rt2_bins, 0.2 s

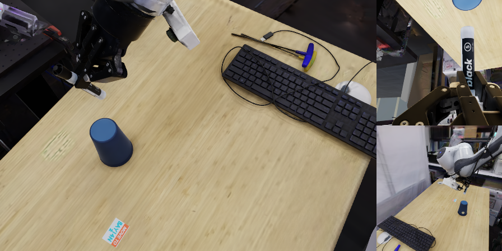R 490 32 297, -30 -61 -74, 92 -38 -6, 16. Camera 819 -70 696, -31 33 -89, 75 66 -1

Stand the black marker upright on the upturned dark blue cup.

0 126 127 109 112 135 129 255
